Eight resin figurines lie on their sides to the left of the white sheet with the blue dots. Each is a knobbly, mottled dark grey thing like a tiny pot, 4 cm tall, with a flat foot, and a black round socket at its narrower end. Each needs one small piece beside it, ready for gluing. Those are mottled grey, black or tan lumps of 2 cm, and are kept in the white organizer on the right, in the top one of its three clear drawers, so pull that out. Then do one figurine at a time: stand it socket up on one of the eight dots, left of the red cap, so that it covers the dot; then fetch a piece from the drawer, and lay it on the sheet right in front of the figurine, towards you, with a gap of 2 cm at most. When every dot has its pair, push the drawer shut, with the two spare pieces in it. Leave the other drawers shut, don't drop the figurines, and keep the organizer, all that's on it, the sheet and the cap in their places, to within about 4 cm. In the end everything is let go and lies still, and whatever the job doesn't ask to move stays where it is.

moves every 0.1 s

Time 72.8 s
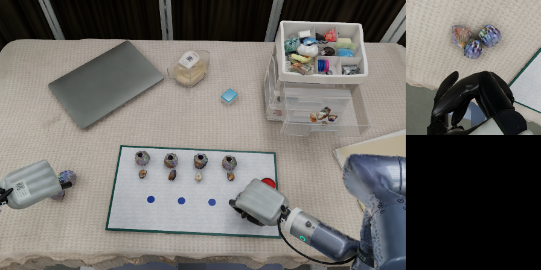C561 R526712311469594484419483556015e571624300 L409699321502600497590499543052e387602280

R501516499 L500524500
R500511499 L499527500
R500505499500500500523 L499525501
R500502499500500500523 L499521503
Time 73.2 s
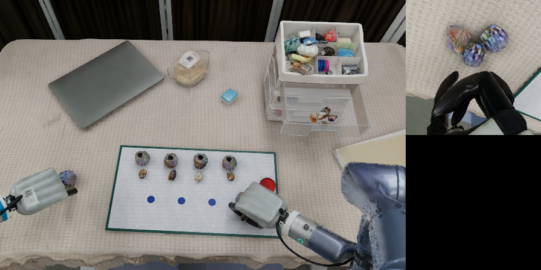C561 R526715311469594484419483556021e571627299 L409709321502600496590500543052e388612278

R500500500500500500514 L497515507
L496512508
R500487500 L494507511
R500474500 L494505511
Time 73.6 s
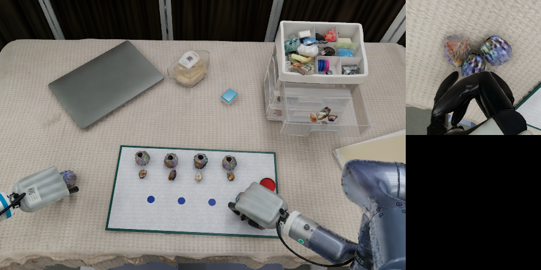C561 R526712310469594483419483556027e571625300 L407714325502600496590500543052e390619278

R500463502 L495502510
R501460502 L496501508
R501475502 L497499505500500500481
R501491502 L498499502500500500481
